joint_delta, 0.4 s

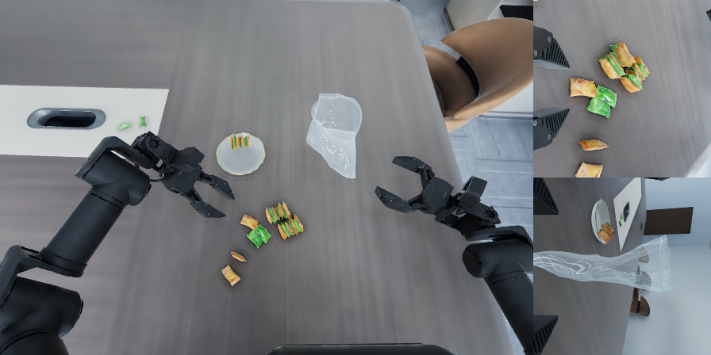R joints 9 -45 1 -89 -41 -9 52, 489 -268 95, 60 79 -16, 80 -60 0, 108. L joints -42 49 -42 -88 10 3 -91, 403 162 77, -26 -61 -75, -92 40 0, 47. Camera 161 54 756, 43 -1 -90, -2 -100 0

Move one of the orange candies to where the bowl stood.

L528492487448488548549499
